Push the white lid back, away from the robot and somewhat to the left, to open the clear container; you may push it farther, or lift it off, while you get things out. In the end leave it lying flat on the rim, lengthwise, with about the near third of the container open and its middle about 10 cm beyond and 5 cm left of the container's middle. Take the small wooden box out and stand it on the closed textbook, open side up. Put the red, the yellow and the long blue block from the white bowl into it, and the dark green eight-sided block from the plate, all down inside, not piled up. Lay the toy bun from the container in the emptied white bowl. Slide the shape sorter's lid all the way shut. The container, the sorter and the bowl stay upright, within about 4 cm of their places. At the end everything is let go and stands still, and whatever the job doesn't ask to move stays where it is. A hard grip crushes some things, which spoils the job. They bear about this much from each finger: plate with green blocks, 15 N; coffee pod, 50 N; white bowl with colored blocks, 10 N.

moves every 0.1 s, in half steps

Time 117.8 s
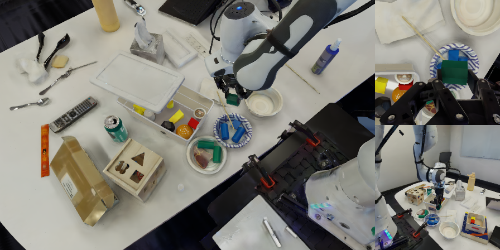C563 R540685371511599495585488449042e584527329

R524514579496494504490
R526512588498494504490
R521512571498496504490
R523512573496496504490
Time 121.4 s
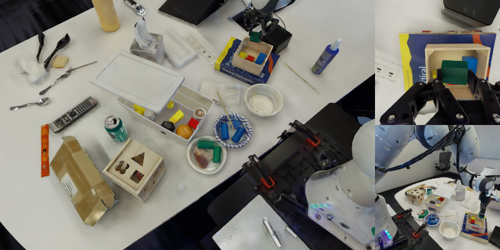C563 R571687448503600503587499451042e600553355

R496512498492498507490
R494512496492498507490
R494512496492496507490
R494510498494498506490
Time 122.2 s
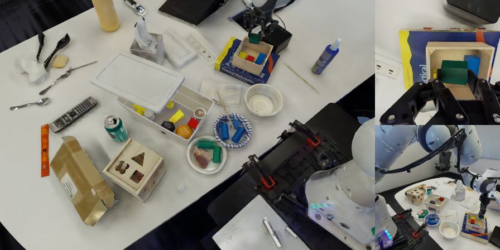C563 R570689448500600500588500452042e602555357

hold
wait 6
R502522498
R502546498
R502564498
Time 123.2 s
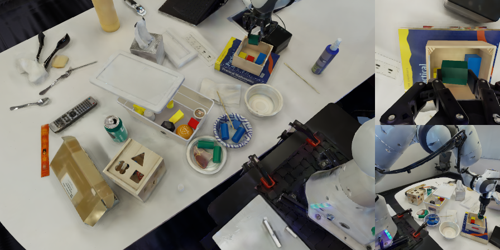C563 R570691447500600499588499452042e602556357

R500570502
R499566510
R499546516
R499538518506500498490
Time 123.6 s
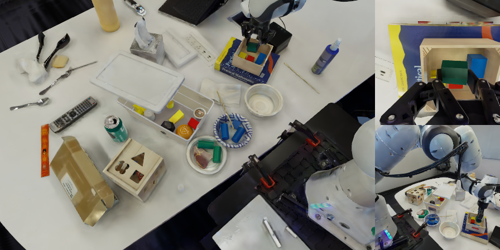C563 R570699445499600497588499452042e602561359

R499532520506500498490
R499530520508500497490
R499530518508500497490
R501532516508498497490
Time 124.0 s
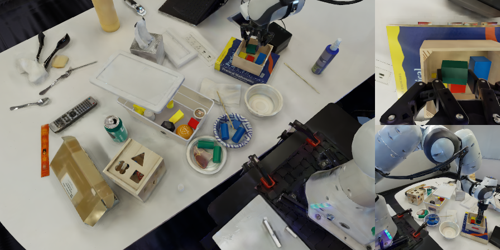C563 R570701445499600497587500452042e601563360

R501532516506498498490
R501530516506498498490
R501524516506498498490
R501518516508498495490
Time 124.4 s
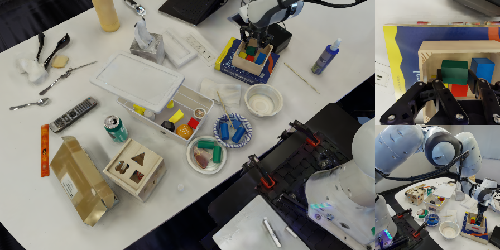C563 R570704445498600497587500451042e601565361

R501514516508498495490
R501512516508498495490
R501510516508500497490
R501510516506500498490
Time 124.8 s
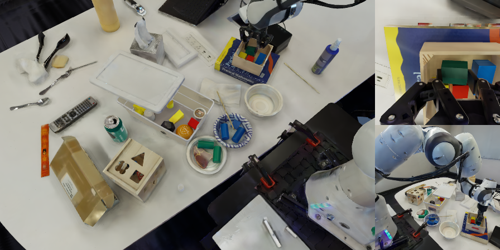C563 R570705446499600498588500452042e601565361

R501510512
R501508508
R498504504
hold
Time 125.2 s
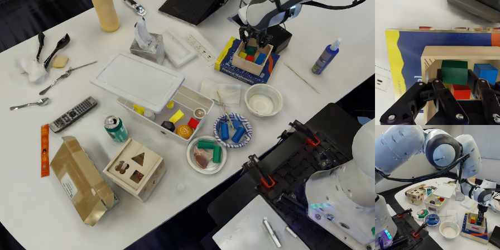C563 R570706447500600499588500452042e600567362

hold
hold
hold
R502500498500500500514
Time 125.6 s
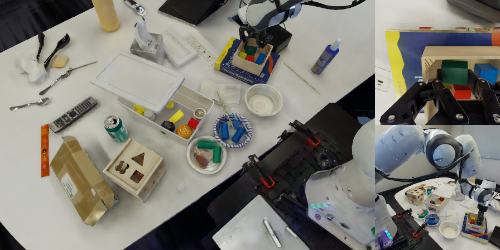C563 R570706447500600500588500452042e600567362

R502500498500500500506
R502500498500500500506
hold
hold
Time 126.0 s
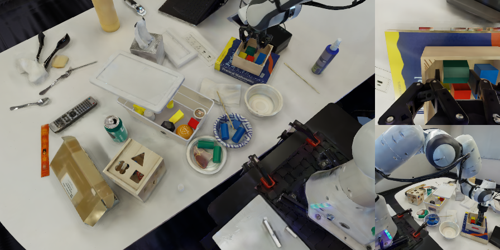C563 R570706447500600500588500452048e600566362

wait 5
R500450498
R500402498
R480378471500506500500
R459370437496514498500
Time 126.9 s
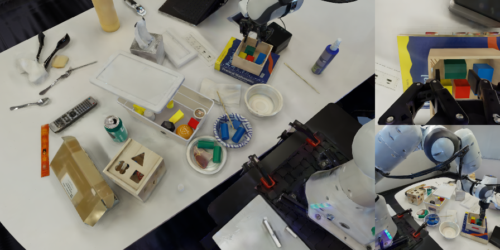C563 R568697450500600503587501451048e600561360

R445404406492520499500
R440440390490522499500
R440470386488524497500
R457484407490520499500
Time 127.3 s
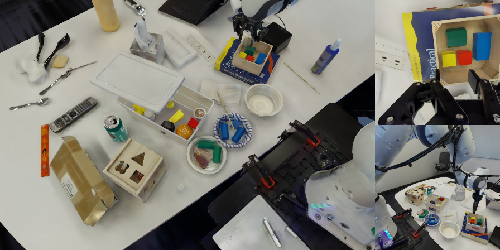C563 R558689438501600500582499442048e596551354

R458488415492520499500
R458486419494522498500
R450484415496524498500
R459482431498518500500
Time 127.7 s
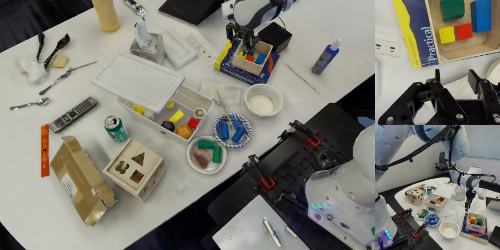C563 R552690429502600497576497435048e593548352

R457482429498520500500
R457480427498522498500
R452482419498524498500
R461482433498518498500
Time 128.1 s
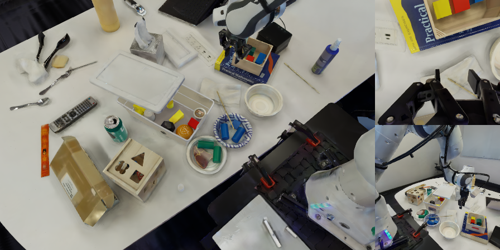C563 R544689420502600496569496428048e589545349

R459482431498518498500
R457482429498522498500
R453484423498524498500
R461484435498520500500
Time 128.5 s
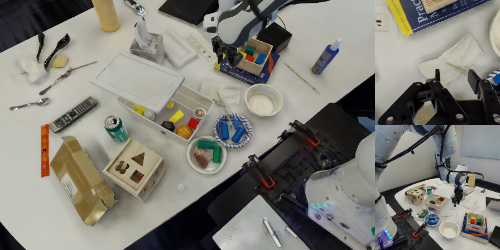C563 R535689409503600495561494421048e584542346

R459482433498520500500
R457482431498522498500
R453482425498524498500
R459482437498518498500
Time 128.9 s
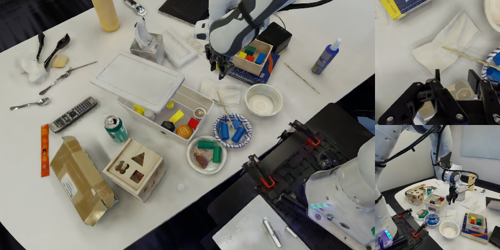C563 R527689399503600493553493416048e579540343

R459482435498518498500
R457484433498520498500
R451484427498524498500
R462484439498520500500
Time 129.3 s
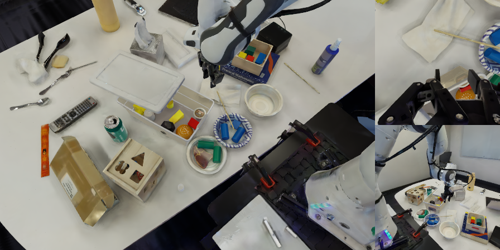C563 R519689390504600492545491411048e575539340

R457484437498520500500
R457486435498520500500
R451488427498522498500
R460486439498518498500
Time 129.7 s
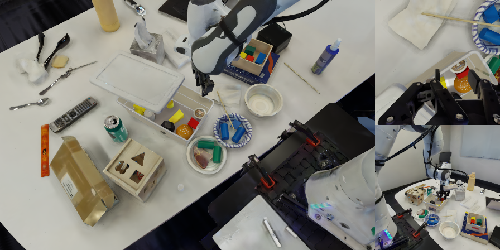C563 R512690381503600491536490407048e571539337

R455492435498518498500
R453496435498518500500
R451502431498518500500
R460502441498516500500
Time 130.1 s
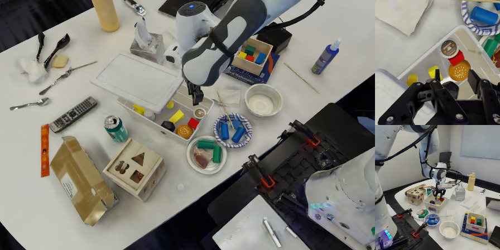C563 R504690372503599490528489405048e567538335

R464508446498514500500
R469512456498512500500
R473514464496510500500
R476514470496508500500
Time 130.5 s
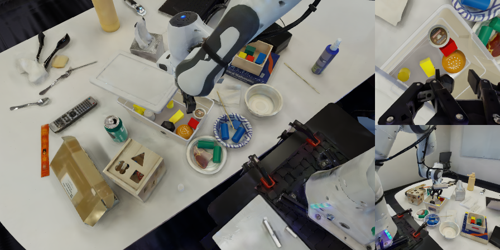C563 R500692365503599489524489403048e564539333

R480512475498508500500
R481510481498506500500
R481508483498506500500
R481508485
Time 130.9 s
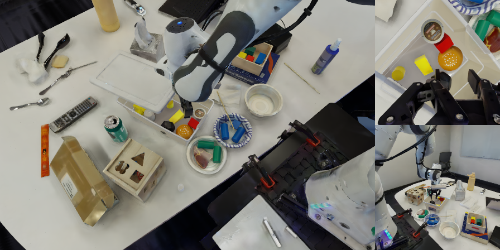C563 R498693362503599489521488403048e562540333

R481508487
R481508487498506500500
R483506491
R486504495
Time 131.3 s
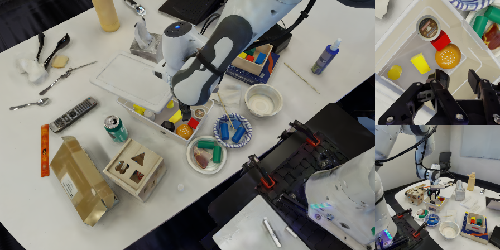C563 R496695359503599489520488403048e561541332

R488502499
R488500503
R490500503
R494500500
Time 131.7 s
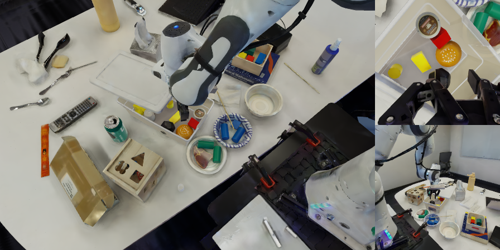C563 R495695360503599488518488402048e560541332

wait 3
R504498500
R504498500
hold
hold
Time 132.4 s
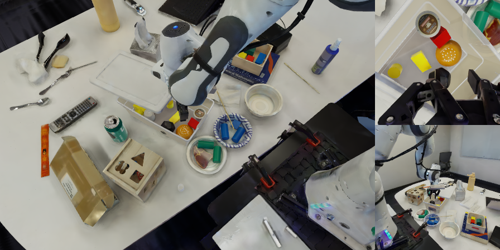C563 R495695360502599488518488402048e560541332

hold
hold
hold
hold
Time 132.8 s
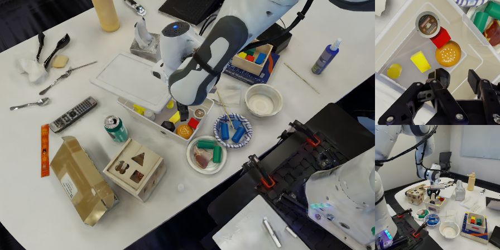C563 R495695359503599488519488403048e559542332

R502528498500500500518
R504558494500500500518
R503568492500500500515
R497586490502498502506
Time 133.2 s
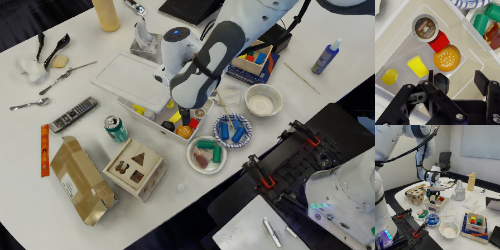C563 R497700358504599487518486403066e558544334

R493596492
R492586497
R492584497
R490574499
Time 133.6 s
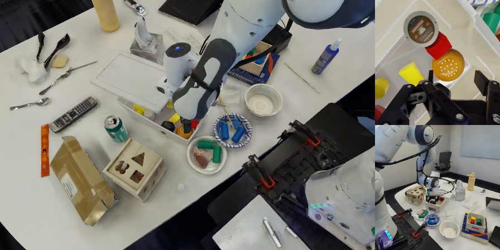C563 R497712356505599486519486403066e553552336

R490566501
R490558501
R490548501
R490540501
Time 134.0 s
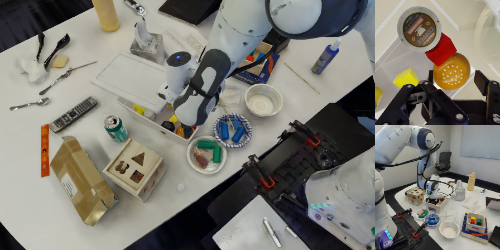C563 R498718356505599486520486403066e550557338

R490534501504502504500
R490526501504502504500
R490520501
R490514501
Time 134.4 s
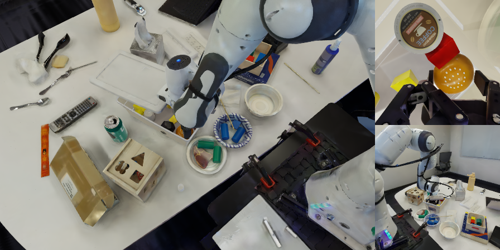C563 R497722356504599486520486403066e549560339

R492510501
R492510501
R492508501
R494508498
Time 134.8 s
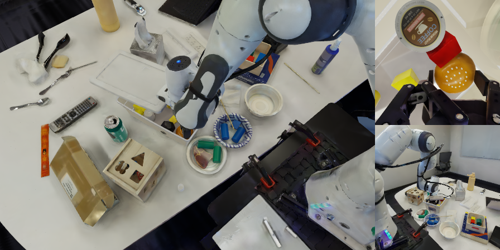C563 R497722356503599487520487403066e549561339

R494506504
R495504510
R493502517
R493502519
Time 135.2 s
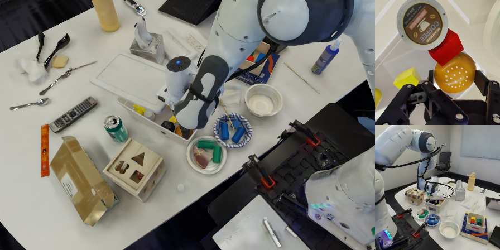C563 R496723357503599488520488403066e549561339

R497502514
R499502508
R502502504
R502502504
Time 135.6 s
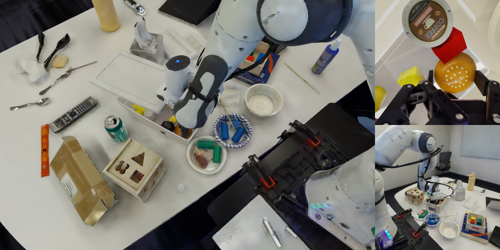C563 R495723358502599489519489403066e549562339

R504502504
R504502504
R504502502
R504502502
R504502502
R504502500
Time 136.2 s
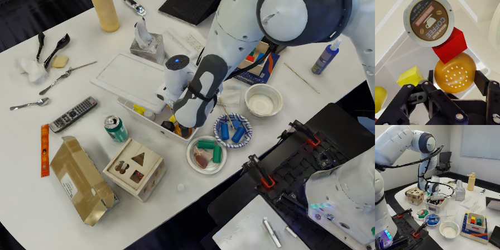C563 R495723359503599489519488403066e549562339

hold
hold
R502502496
hold
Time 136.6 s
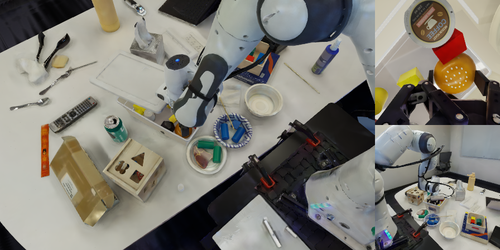C563 R495723359503599488519488403066e549562340

hold
hold
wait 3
R498500496504500502511
R497502492510500503511
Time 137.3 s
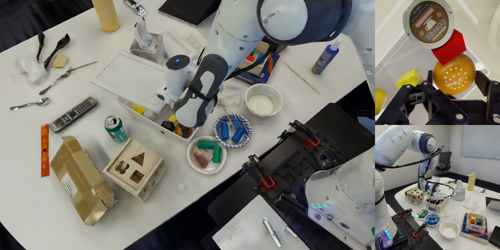C563 R496723358503599488519488403073e549562340

R497506492510500503508
R498504494508502501500
R498502496506502502500
R496500502506502502500
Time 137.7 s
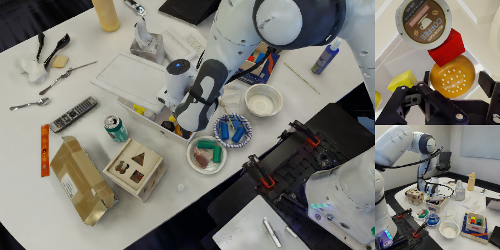C563 R496725357503599490520489403077e547563339

R496500502506502502500
R496500502506502502500
R496500502506502502500
R496500502506502502500
R496500502506502502500
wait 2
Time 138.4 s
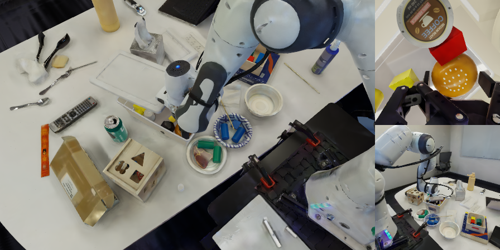C563 R495725358502600492520491402077e546563338

hold
hold
hold
R502498498
